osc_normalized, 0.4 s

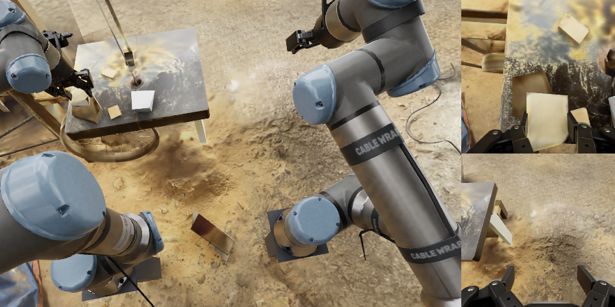R 380 -350 924, 47 1 -88, 0 -100 -1, 87. L 497 298 726, 5 -4 -100, 8 -100 4, 53. Camera -88 -70 1455, 39 -7 -92, -18 -98 0

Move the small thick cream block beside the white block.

[0.000, 0.000, 0.000, 0.000, 0.000, 0.000, -0.99, -0.038, -0.695, -0.027, -0.018, -0.002, -0.130, 0.70]
